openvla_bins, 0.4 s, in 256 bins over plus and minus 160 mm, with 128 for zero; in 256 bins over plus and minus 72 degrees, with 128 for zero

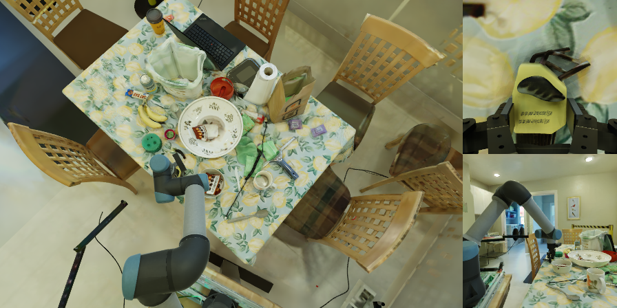R -292 105 1379, -1 24 97, 50 84 -20, 46. Camera 1387, 0 -24 -97

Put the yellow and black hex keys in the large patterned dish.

128 124 117 128 128 128 90
